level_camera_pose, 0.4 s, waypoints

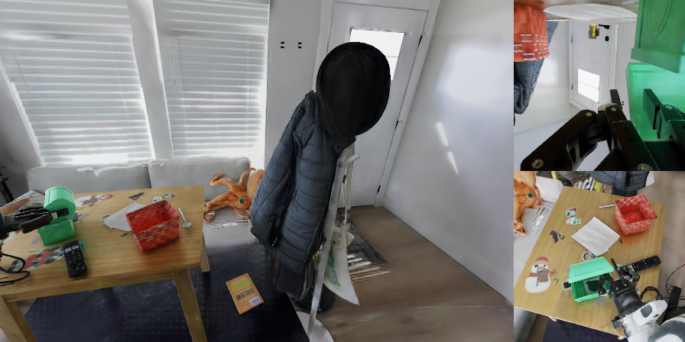R -602 376 545, 67 10 74, -74 4 67, 27. Camera 478, 1 39 92, 100 -1 0
R350594386567510574426504567027

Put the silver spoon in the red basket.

R350593386567511574426504567036
